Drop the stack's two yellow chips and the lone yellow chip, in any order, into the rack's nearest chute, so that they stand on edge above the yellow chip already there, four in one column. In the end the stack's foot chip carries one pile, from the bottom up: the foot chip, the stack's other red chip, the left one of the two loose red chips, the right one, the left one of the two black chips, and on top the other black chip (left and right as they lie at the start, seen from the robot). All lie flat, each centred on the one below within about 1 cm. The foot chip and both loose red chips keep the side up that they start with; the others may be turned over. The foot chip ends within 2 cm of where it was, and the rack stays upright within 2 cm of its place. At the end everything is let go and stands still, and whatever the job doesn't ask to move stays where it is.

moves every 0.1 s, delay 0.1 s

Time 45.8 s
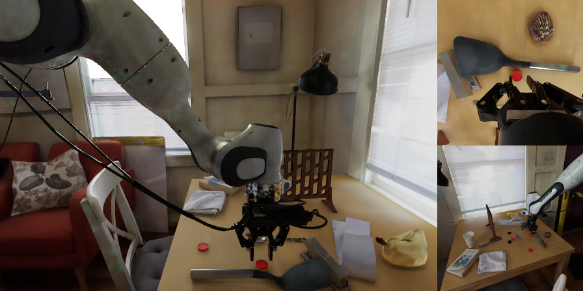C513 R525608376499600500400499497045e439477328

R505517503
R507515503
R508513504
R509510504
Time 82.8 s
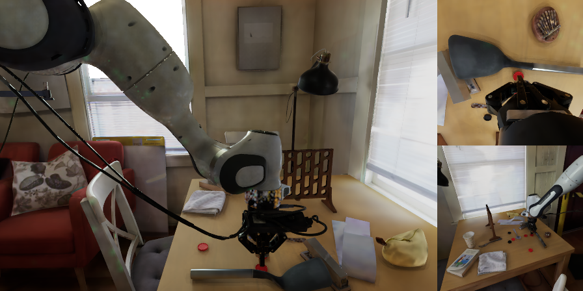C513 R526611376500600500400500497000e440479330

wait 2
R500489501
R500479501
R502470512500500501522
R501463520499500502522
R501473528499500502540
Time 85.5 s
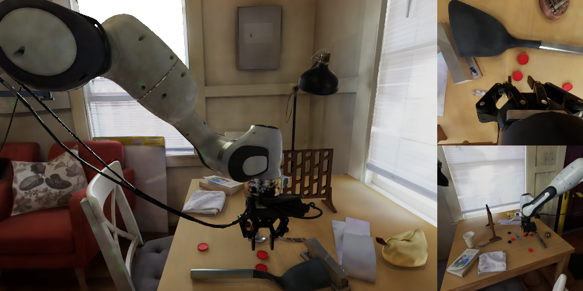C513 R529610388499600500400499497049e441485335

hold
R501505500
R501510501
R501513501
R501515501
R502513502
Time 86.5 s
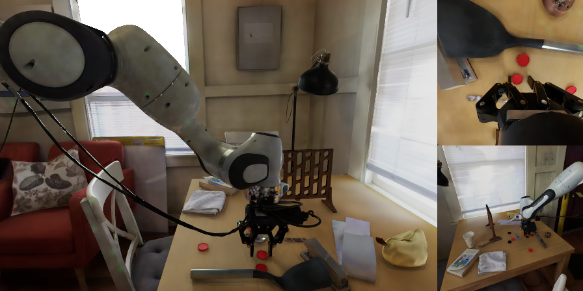C513 R528615388497600499400497497049e442488336

R505501502
R504501502
R504501501
R503502501
R503502501
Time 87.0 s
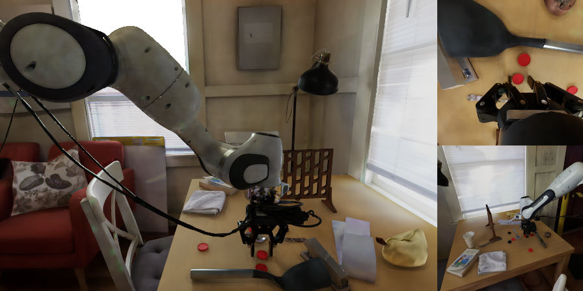C513 R529615389498600499400498496049e442488336

R502501501
hold
hold
hold
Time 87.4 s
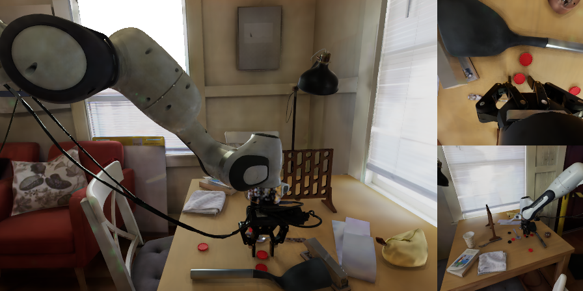C513 R529616389499600500400499496049e443489336

R499500499500500500474
R499500499500500500474
R499500499500500500477
R499500499500500500487
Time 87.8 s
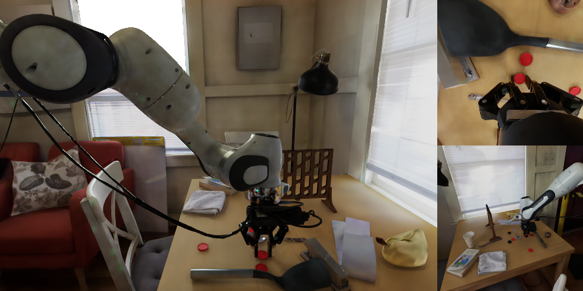C513 R530615389499600500400499496031e442489336

R499500499500500500492
R499500499500500500492
R498500499500500500492
hold
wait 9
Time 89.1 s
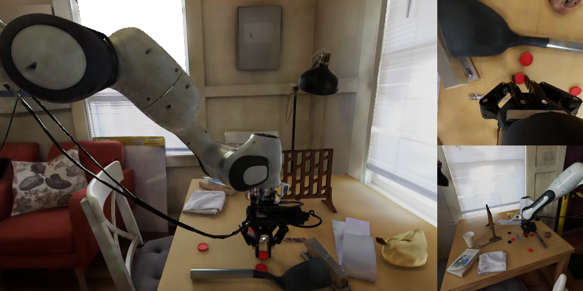C513 R530616389500600500400500496031e442488336

hold
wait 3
R499491500
R499482500
R499468495
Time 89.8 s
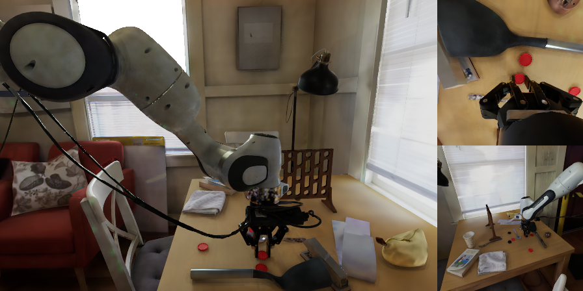C513 R529615389500600500400500496031e442487336

R498455490
R495456477
R491463465
R489483462
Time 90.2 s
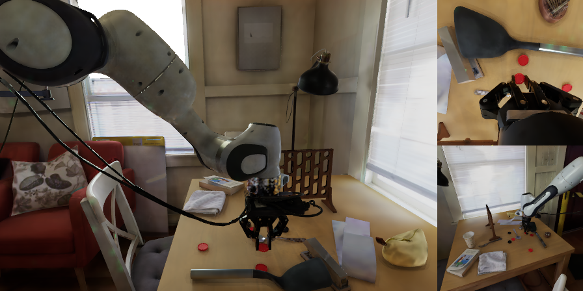C513 R529606385501600500400501498031e440482333

R489501465
R492513477
R497518488
R501515497502497499490
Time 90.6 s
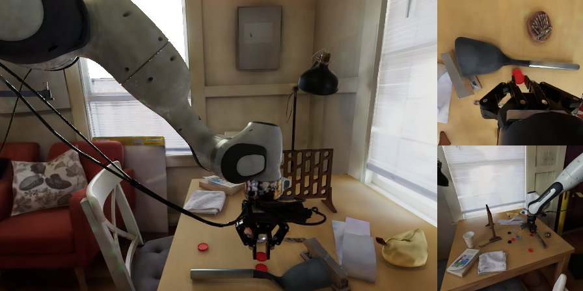C513 R525608375499600498400499499031e438477330

R506512502502497499490
R509507504502497499490
R511504504502497499490
R512502505502497498490
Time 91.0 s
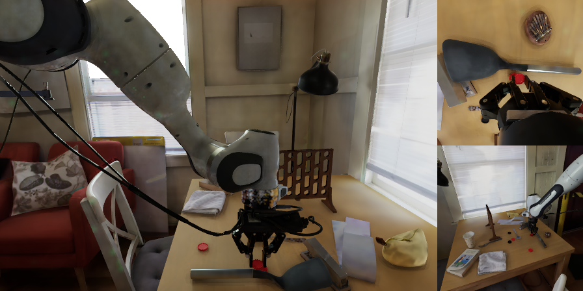C513 R523611374498600498400498499031e439478330

R513501505502497498490
R512500505502497499490
R512500504502497499490
R511501504
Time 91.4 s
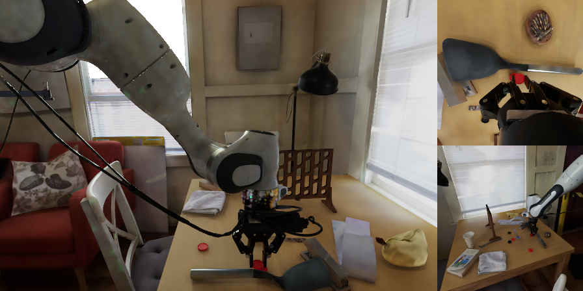C513 R524611375499600498400499498031e439478330

R510501504
R508501503
R505501503
R502501503
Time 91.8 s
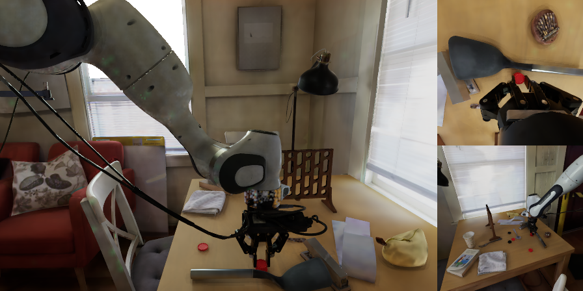C513 R527611375500600499400500496031e440479330

R499500503
R497499502
R496499502
R497498501
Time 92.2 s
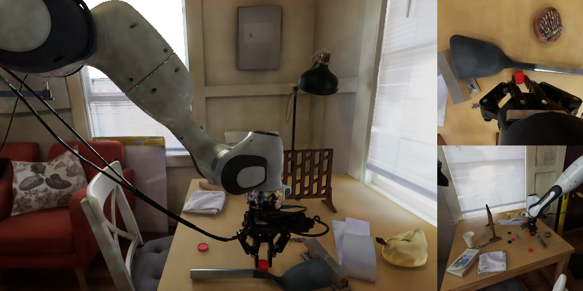C513 R527612376500600500400500496031e440480330

R497498500
R498498499
R498499499
R498499499
R498499499
R498499499
R497501499
R497504499
R498505500
R498507500
R498507500
R498507500
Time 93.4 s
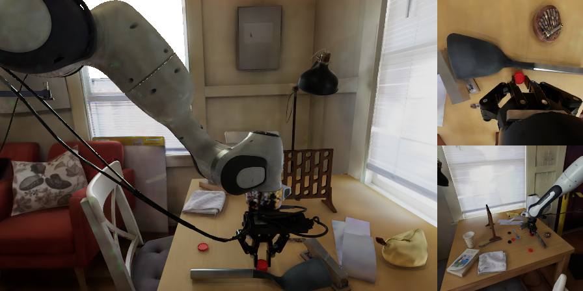C513 R526612376499600500400499496031e440480330

R499506500
R499504500
R500504500
R500503500
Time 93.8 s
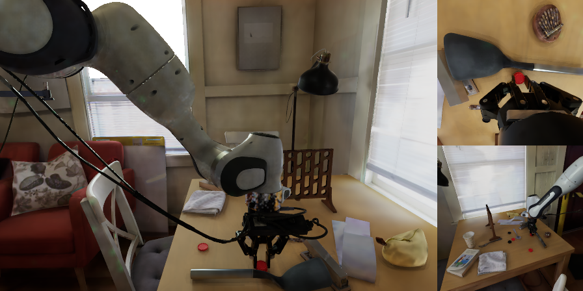C513 R526613376499600500400499496031e440480330

R500503500
R500503500
R501502501500500499514
R501501501500500499514
R502500501500500499514
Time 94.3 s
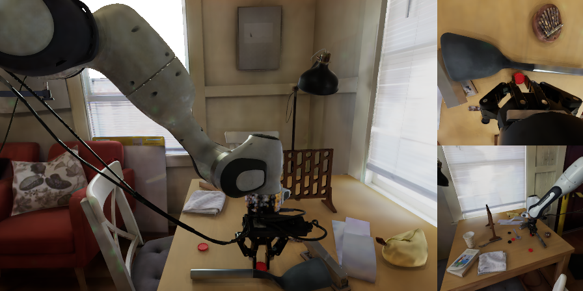C513 R526614376499600500400499496039e440481330

R502500501
R502500501
hold
hold
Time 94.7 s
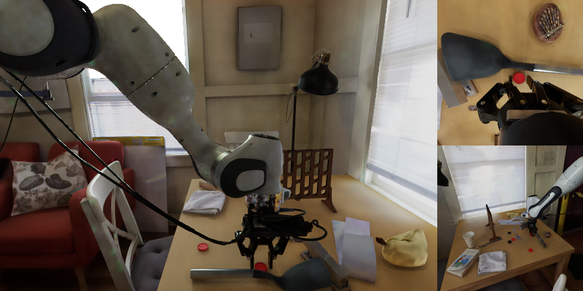C513 R526614376499600500400499496045e440481330

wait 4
R500490499
R500481499
R494466503
R487453506
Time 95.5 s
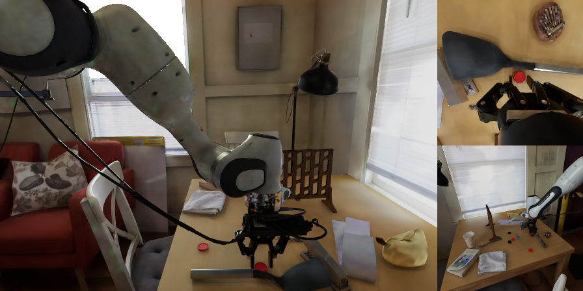C513 R527612377500600501400500496045e439479330

R466450515
R444452522
R427463527498502503500
R418473529498502503500
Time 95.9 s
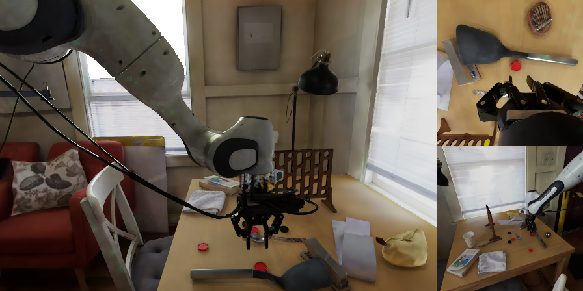C513 R520601385502600501400502495045e433472331

R420484526498503503500
R426492522499503502500
R437499517
R445505514
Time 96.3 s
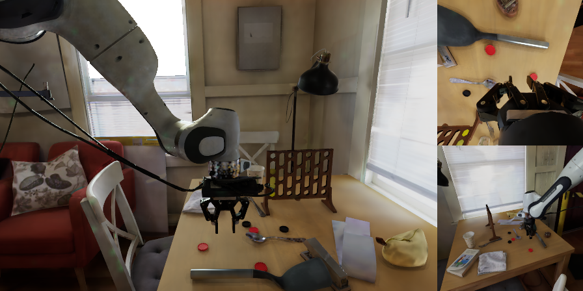C513 R498599395499600500400499495045e425465334

R456511510
R465515507
R476517503
R485519500
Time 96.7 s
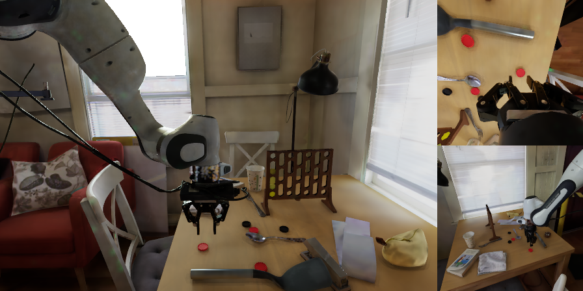C513 R487604399499600501400499495045e422464336

R493518498
R498516497
R500511497
R501505497
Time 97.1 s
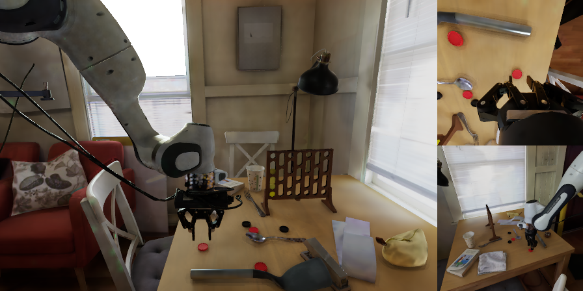C513 R485610399498600501400498496045e423466338

R502501498
R502499498
R502499498
R502499498
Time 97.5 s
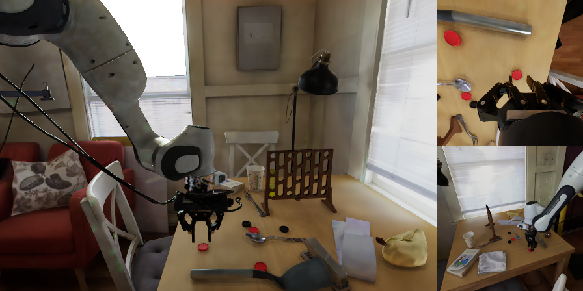C513 R485610399498600501400498496045e423466338

R502499498
R501499498
R501499499
hold
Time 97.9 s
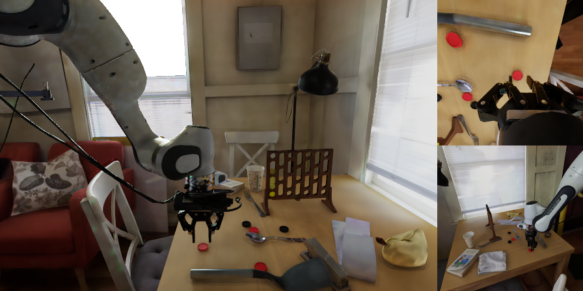C513 R485610399499600500400499497045e424466338

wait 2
R500504500
R500509500
R500513500
R500517500
R500517500
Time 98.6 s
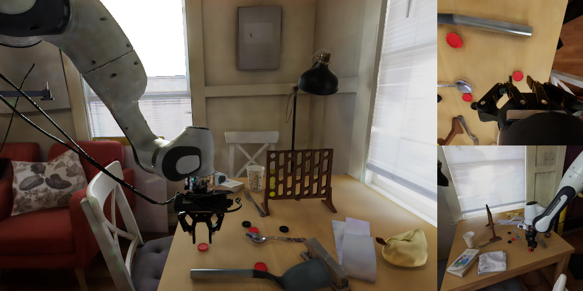C513 R485612398500600500400500497045e424467338

R501515501
R501511502
R501508503
R502505503
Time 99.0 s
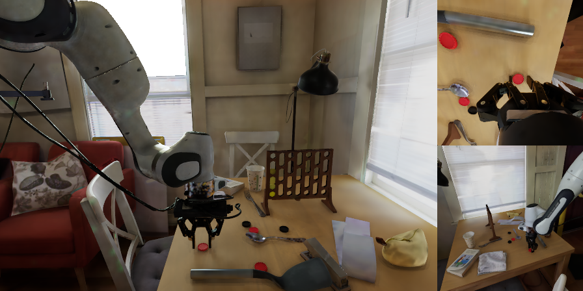C513 R485615398499600500400499497045e425468339

R502504503
R502504503
R502504503
R502504503
R502503502
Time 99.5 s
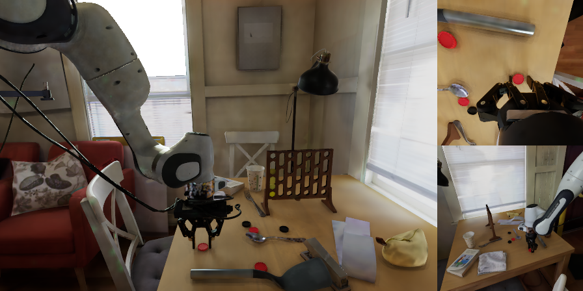C513 R485615398499600500400499497045e425469340

R501502501
hold
hold
hold
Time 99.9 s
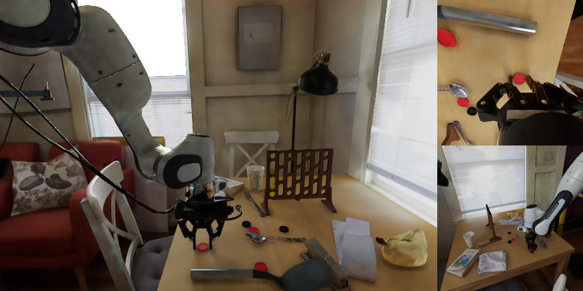C513 R485616399499600500400499497045e426470340

hold
R500499500500500500477
R500499500500500500477
R500499500500500500481
R498500499500500500491
